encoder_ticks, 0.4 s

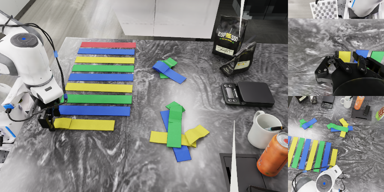R joints -26 -46 -9 -173 -9 127 -19, 231 -154 13, 0 -1 -100, 15 99 -1, 66. Camera 472 -766 711, 11 71 -70, 99 -14 1
1754,1520,1948,79,1951,3497,1830,66

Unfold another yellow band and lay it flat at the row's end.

1767,1451,1956,169,1968,3332,1833,67
